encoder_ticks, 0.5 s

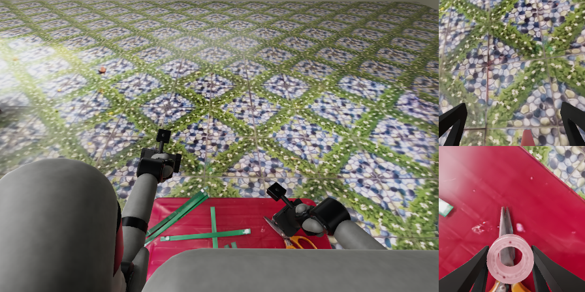R joints 20 41 -21 -128 0 59 -17, 382 -132 60, 34 26 -90, 63 -77 2, 40. L joints 5 15 -1 -96 0 39 -1, 594 275 115, 74 11 -66, -4 -98 -20, 89. Torso joints 505. Base. Camera 63 60 734, 69 1 -72, 1 -100 0
2276,2509,1811,592,2046,2720,1852,40,2102,2217,2040,954,2051,2496,2039,89,505,0,0,2048

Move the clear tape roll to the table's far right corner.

2278,2507,1902,624,2084,2716,1835,34,2102,2217,2040,954,2051,2496,2039,89,505,0,0,2048
